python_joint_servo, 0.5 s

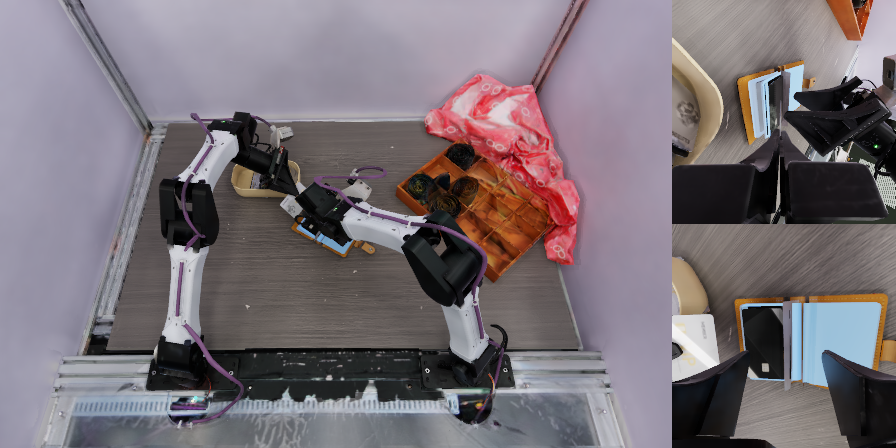R joints 46 116 80 -26 29 78, 367 6 45, 64 -3 -77, -49 -79 -38, 78. L joints -10 146 130 -70 57 9, 438 89 85, -10 -84 -54, -30 -49 82, 1. Camera -158 -29 966, 49 1 -87, -1 -100 -2
right.servo_j([0.812, 2.025, 1.405, -0.448, 0.514, 1.356])
right.gripper.move(0.078)
left.servo_j([-0.173, 2.540, 2.264, -1.217, 0.998, 0.154])
left.gripper.move(0.001)

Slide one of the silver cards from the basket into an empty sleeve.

right.servo_j([0.815, 2.070, 1.500, -0.532, 0.522, 1.358])
left.servo_j([-0.148, 2.542, 2.317, -1.284, 0.930, 0.209])
left.gripper.move(0.000)
